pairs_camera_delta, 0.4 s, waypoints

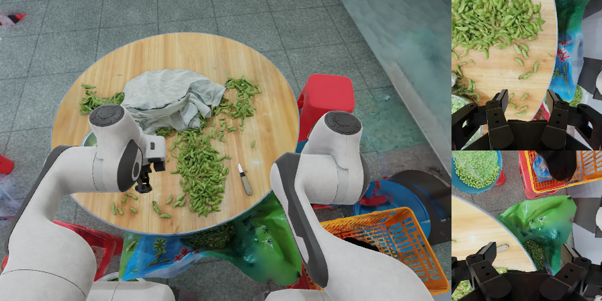R 222 109 812, 0 50 87, -4 86 -50, 85. L -238 87 842, 0 49 87, 14 86 -48, 52. Camera 1063, -1 -50 -87

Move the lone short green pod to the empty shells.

L: position x=+7 y=+61 z=+161 rotation rx=-0.7 ry=-15.6 rz=-27.2 grip=-26
